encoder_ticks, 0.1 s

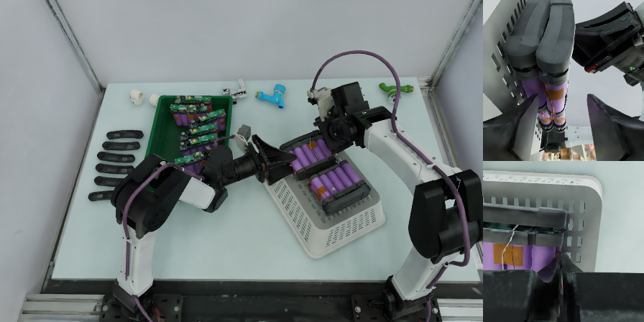R joints 17 98 78 -37 -5 -12, 392 -175 142, 50 25 -83, 50 -86 5, 0. L joints -34 118 49 67 32 -90, 336 -67 152, 41 -91 -2, 2 -1 100, 54. Camera -177 4 963, 54 6 -84, 2 -100 -6
2241,3167,2940,1630,1990,1914,0,1657,3395,2610,2816,2409,1023,54

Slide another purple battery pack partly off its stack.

2255,3149,2941,1608,1965,1933,0,1657,3395,2610,2816,2409,1023,55
